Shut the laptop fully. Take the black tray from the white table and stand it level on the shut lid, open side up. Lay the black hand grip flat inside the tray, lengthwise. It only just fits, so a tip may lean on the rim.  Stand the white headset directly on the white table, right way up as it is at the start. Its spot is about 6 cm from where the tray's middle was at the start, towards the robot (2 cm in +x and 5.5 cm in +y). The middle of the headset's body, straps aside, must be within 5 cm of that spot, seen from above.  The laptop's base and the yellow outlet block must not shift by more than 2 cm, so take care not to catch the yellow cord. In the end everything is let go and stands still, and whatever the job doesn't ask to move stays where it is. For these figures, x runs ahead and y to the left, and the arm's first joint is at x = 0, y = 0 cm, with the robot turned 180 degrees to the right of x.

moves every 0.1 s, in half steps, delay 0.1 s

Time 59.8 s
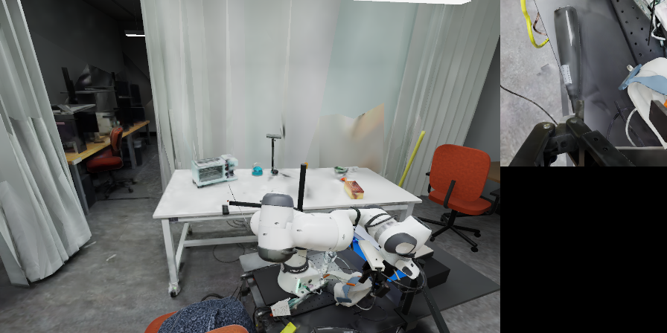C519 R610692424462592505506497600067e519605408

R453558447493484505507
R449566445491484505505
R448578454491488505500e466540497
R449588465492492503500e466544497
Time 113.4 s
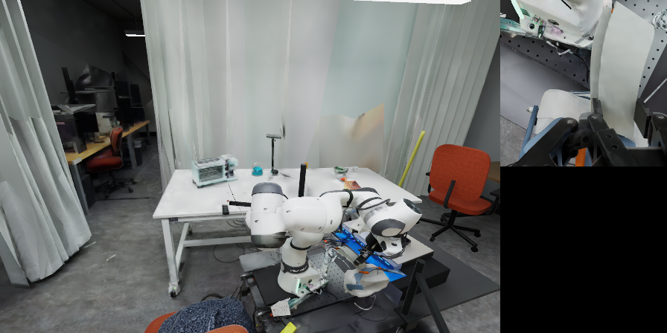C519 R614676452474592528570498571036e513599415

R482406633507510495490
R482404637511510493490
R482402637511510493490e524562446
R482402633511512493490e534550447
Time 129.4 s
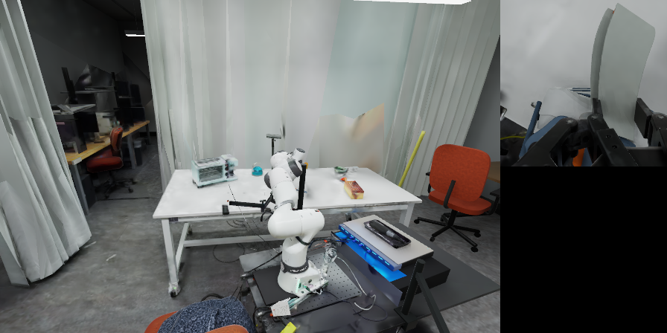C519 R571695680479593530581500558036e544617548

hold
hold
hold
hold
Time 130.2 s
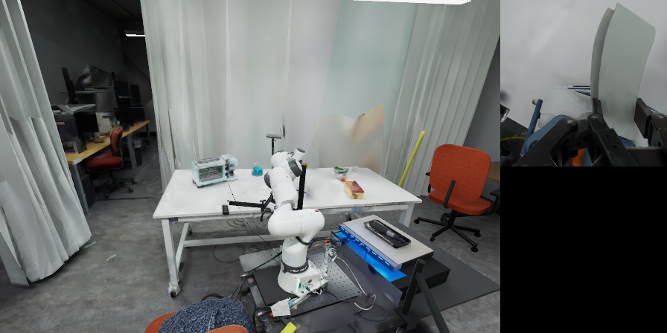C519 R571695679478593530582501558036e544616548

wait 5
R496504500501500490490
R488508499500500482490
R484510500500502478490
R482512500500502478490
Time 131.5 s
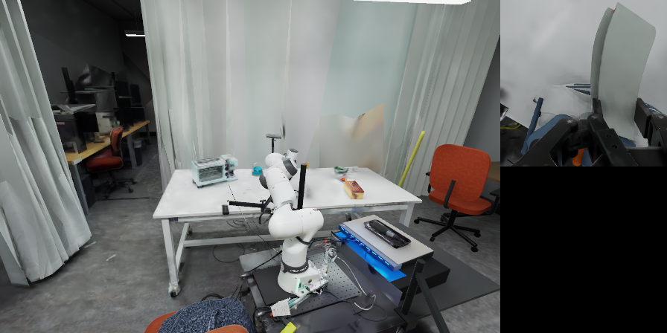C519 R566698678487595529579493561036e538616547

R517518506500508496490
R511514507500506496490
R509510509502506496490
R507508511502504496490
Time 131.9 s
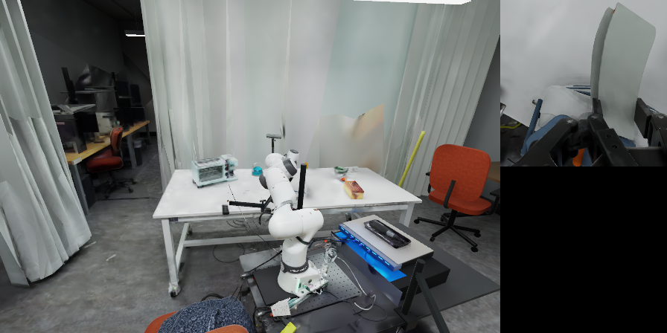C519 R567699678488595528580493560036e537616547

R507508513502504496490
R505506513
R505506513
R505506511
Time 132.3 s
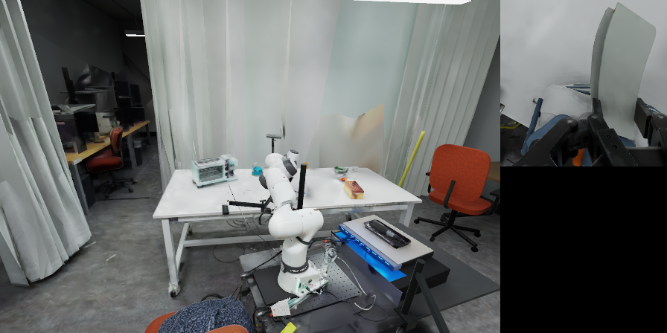C519 R568699678488595529580492560036e537616547

R505506511
R503504508
R503502506
R501502506
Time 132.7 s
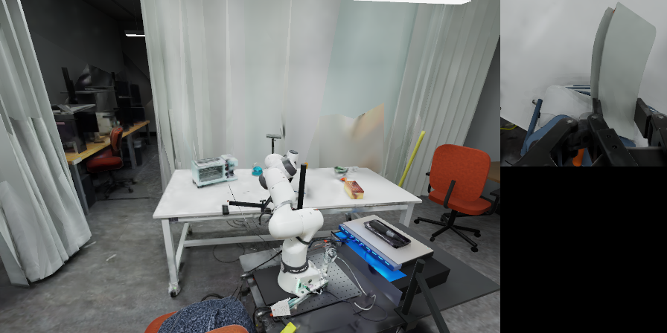C519 R568700678489595529581491558036e537616547

R502502504
hold
hold
hold
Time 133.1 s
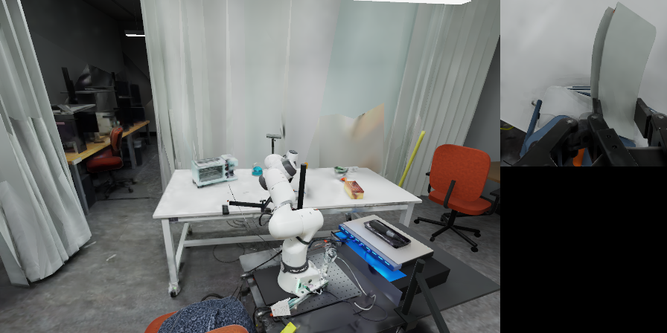C519 R568700679491595530581490558036e537617547

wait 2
R500502500
R500504500
R498504500500500502528
R498504500500500502528
R498504500500500502528
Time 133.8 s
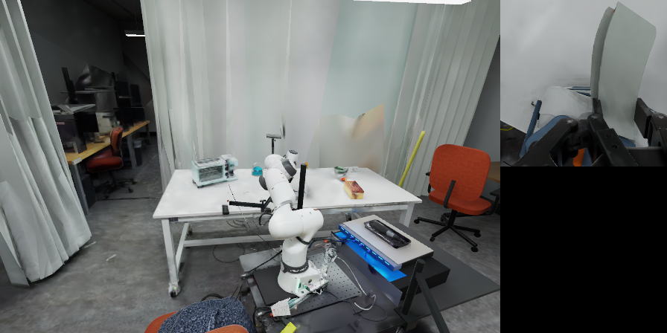C519 R568700679490595530581490558045e537617548

R498506498498500502519
R496510496498500502510
R497512494
R496510496
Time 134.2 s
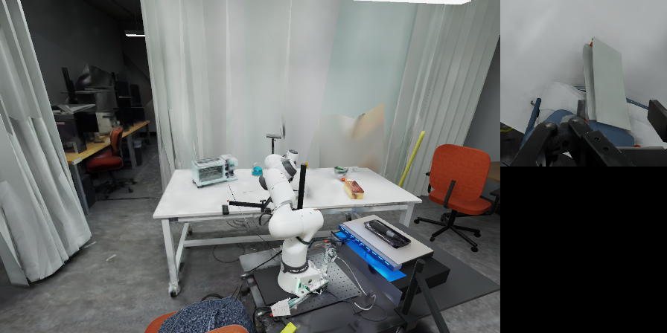C519 R569699680490595530581490558065e537617548

R496508496
R496504496
R496502498
R496500498
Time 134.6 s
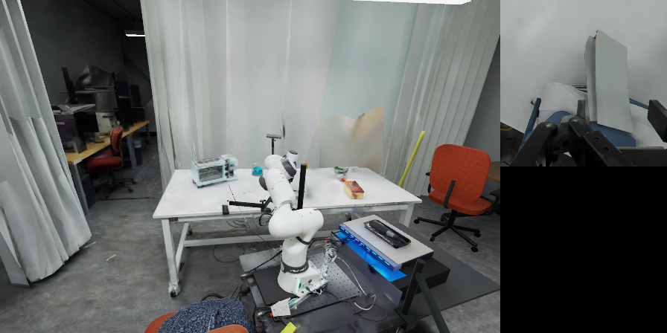C519 R568701679490595530581490558065e537618548

hold
R500458498
R500416496
R512386477
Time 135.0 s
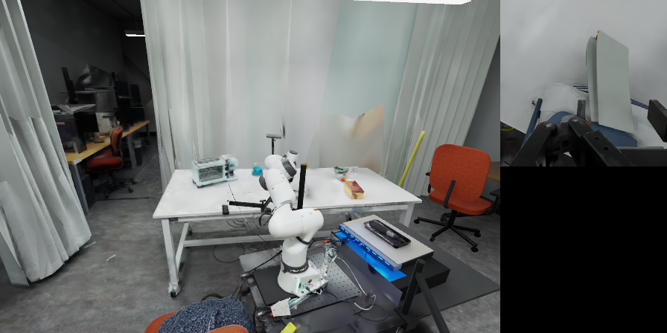C519 R568698680490595530581491558065e537616547

R526372458
R543376432
R551390411
R553402395494498495500
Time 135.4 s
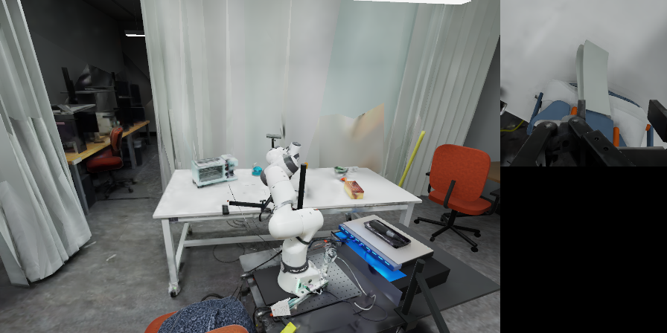C519 R573679677489594532582491556065e538608543

R550410387494496495500
R532442405494494497500
R514470427494494497500
R501496448494494497500
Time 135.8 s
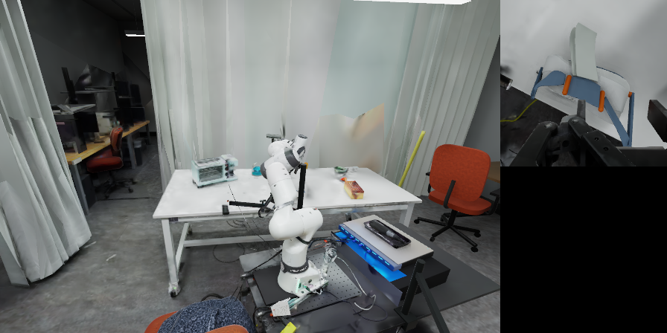C519 R580667668489594532582491556065e538598538

R498510462494494495500
R499512468495494493500
R501508472497494494500
R502504476
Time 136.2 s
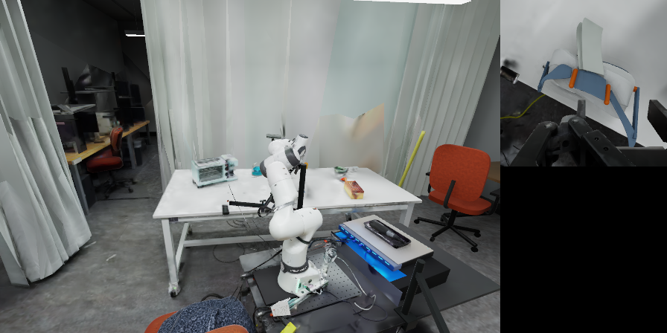C519 R579668665489595530582492557065e537596536

R504498484
R507496493
R506498501
R506500505
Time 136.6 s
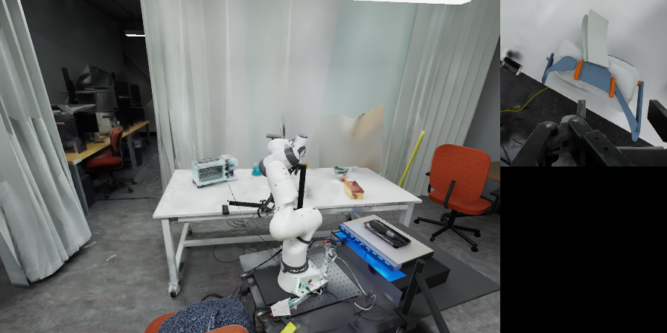C519 R579668662489595529580491559065e536594534

R501502506
R499502506
R499502506
R499502506
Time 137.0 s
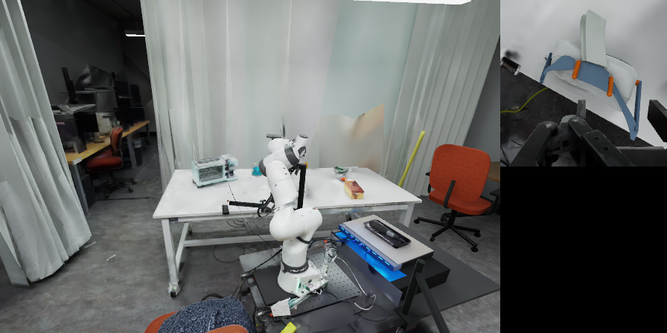C519 R580667662490595530581490559065e536594534

R500502504
R500502504
R500502504
R500502504
R502502504
R502502504
R502502504
R502502504
R502502504
R502500504
R502500504
R502498504
R502498504
R502498502
hold
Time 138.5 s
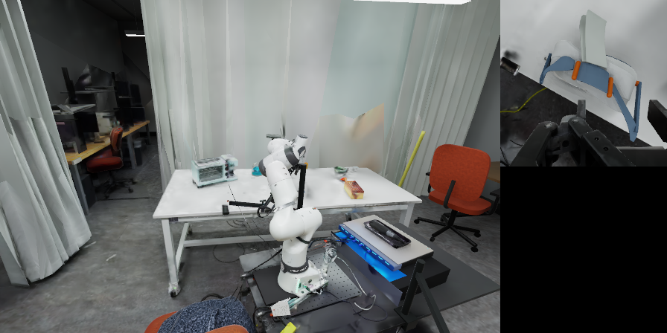C519 R580668663490595530580490559065e536594534

hold
hold
hold
hold
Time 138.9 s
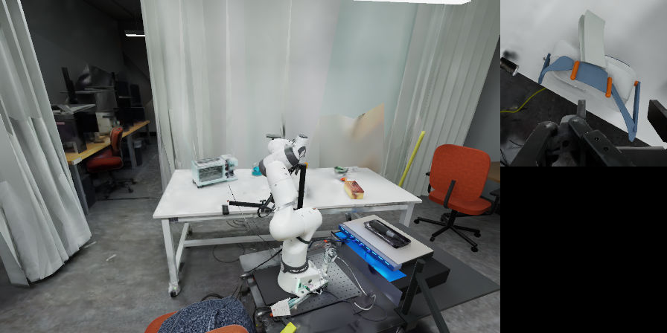C519 R580668663490595530580490559065e536594534

hold
hold
hold
hold
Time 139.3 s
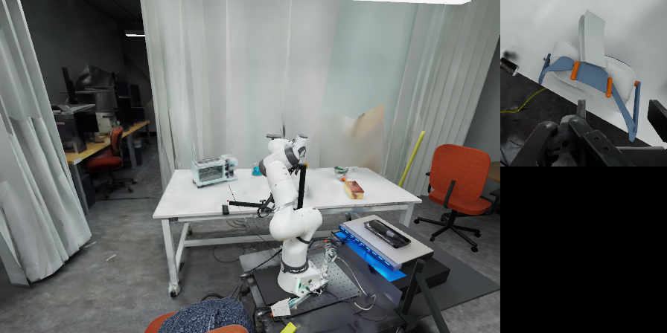C519 R580668663490595530581490558065e536594534

done
